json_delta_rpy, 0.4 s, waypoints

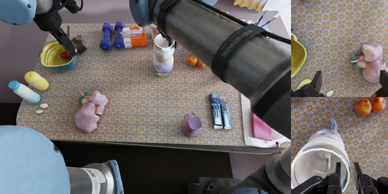R 582 -89 222, -5 -10 -99, -43 -90 12, 21. L 499 317 282, 0 0 -100, -71 -70 0, 87. Camera 79 -8 753, 43 5 -90, 4 -100 -3

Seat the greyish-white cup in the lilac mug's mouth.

{"right": {"position": {"x": -5.5, "y": -3.5, "z": 51.0}, "rotation": {"roll": 0.0, "pitch": -0.5, "yaw": -0.1}, "grip": 0.35}, "left": {"position": {"x": 0.0, "y": -0.1, "z": 0.0}}}
